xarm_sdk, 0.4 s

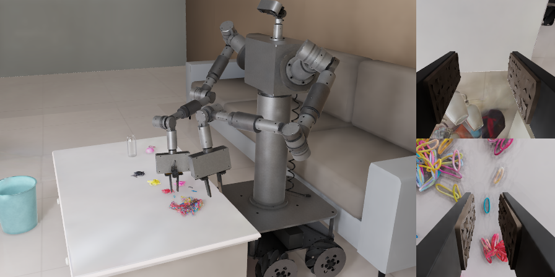R 458 45 45, 2 16 -99, 99 -13 0, 19. L 378 339 159, -13 11 -99, -99 -7 12, 40. Camera 895 1678 897, -32 -88 -34, -94 34 0
right.set_servo_cartesian([458.1, 44.8, 44.7, 179.9, -9.1, 82.6])
right.set_gripper_position(205)
left.set_servo_cartesian([378.4, 339.3, 159.3, 172.8, 6.8, -86.7])
left.set_gripper_position(435)

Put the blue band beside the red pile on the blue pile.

right.set_servo_cartesian([458.8, 44.4, 32.9, 180.4, -8.9, 82.9])
right.set_gripper_position(210)
left.set_servo_cartesian([378.5, 339.3, 159.2, 172.7, 6.8, -86.9])
left.set_gripper_position(431)
